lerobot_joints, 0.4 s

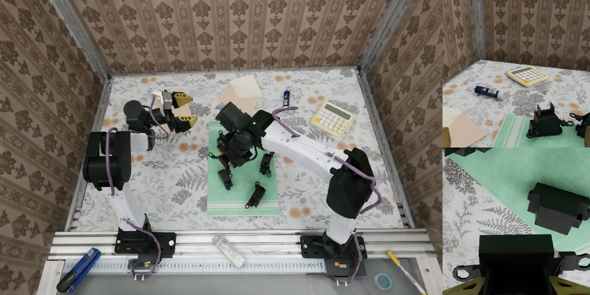R joints 50 103 91 -58 -9 99, 245 32 154, 9 36 -93, -72 -62 -31, 31. L joints 2 109 50 72 76 -14, 400 154 205, 26 -97 5, -97 -25 3, 77. Camera -146 -2 943, 47 6 -88, 3 -100 -5
{"right_j1.pos": 50.0, "right_j2.pos": 102.8, "right_j3.pos": 90.8, "right_j4.pos": -58.0, "right_j5.pos": -9.5, "right_j6.pos": 98.6, "right_grip.pos": 33, "left_j1.pos": 1.9, "left_j2.pos": 109.0, "left_j3.pos": 50.1, "left_j4.pos": 72.0, "left_j5.pos": 76.3, "left_j6.pos": -14.4, "left_grip.pos": 81}

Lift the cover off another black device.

{"right_j1.pos": 40.3, "right_j2.pos": 98.1, "right_j3.pos": 79.4, "right_j4.pos": -30.8, "right_j5.pos": -27.3, "right_j6.pos": 83.7, "right_grip.pos": 0, "left_j1.pos": 1.9, "left_j2.pos": 109.0, "left_j3.pos": 50.1, "left_j4.pos": 72.0, "left_j5.pos": 76.3, "left_j6.pos": -14.4, "left_grip.pos": 82}
